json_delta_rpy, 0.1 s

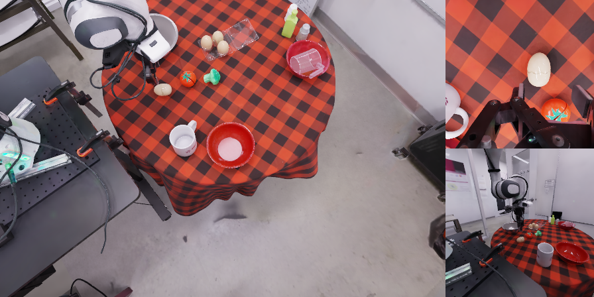R 447 -24 124, 0 0 -100, 61 79 0, 62. Camera 302 -533 882, 20 21 -96, 77 -63 2

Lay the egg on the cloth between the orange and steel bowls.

{"arm": {"position": {"x": -0.3, "y": -1.6, "z": -1.0}, "rotation": {"roll": -0.2, "pitch": 0.0, "yaw": 0.3}, "grip": 0.70}}
